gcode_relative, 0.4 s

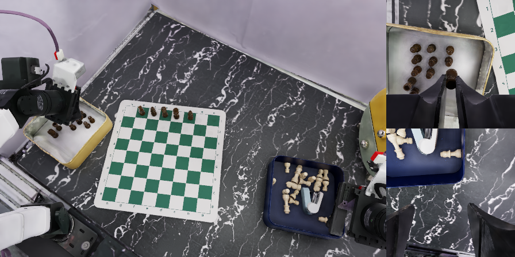R 355 -253 157, 31 10 -95, 31 -95 0, 69. L 254 447 104, 56 8 -82, 14 -99 0, 12. Camera 143 -8 768, 33 22 -92, 54 -84 -1

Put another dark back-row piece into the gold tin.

T1 G91 G1 X0.0 Y0.0 Z0.0 A0.0 B0.0 C0.0 S69.9
T2 G91 G1 X-12.9 Y-0.6 Z-45.0 A-2.1 B1.7 C0.4 S0.0
